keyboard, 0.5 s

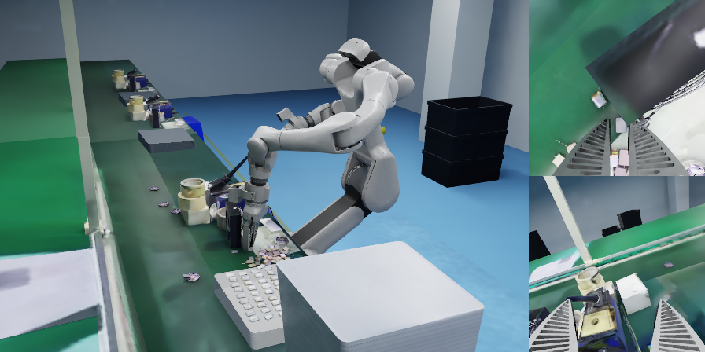R -38 634 2063, -88 37 -31, -21 29 94, 119. L -54 844 1614, -14 99 5, 41 1 91, 26. Camera 865, 0 34 94, 100 0 0

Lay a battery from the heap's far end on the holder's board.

L> f1
